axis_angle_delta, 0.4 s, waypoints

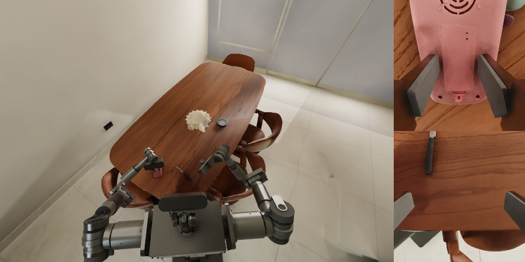R 430 -97 179, 26 29 -92, 74 -67 0, 79. L 505 280 37, 0 0 -100, 16 -99 0, 31. Camera -106 -49 1295, 62 -2 -78, -6 -100 -3

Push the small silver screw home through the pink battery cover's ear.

right position: -0.2 0.2 -0.2; rotation: -0.27 -0.19 0.94 0.6; gripper: 8.0
left position: -0.1 0.0 3.3; rotation: 0.24 0.96 -0.13 0.2; gripper: 2.6
